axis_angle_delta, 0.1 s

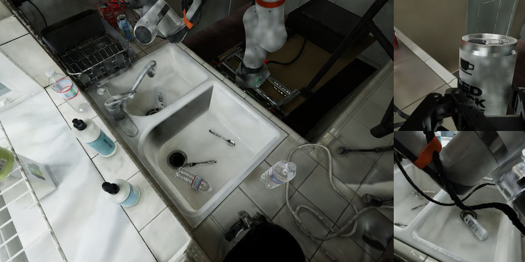R 294 -475 140, -56 -76 -33, -80 60 0, 50. Camera 737 434 723, -28 -36 -89, -78 62 0

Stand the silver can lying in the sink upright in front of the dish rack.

position: -0.9 -3.5 0.1; rotation: -0.77 0.46 0.44 8.9; gripper: 5.0
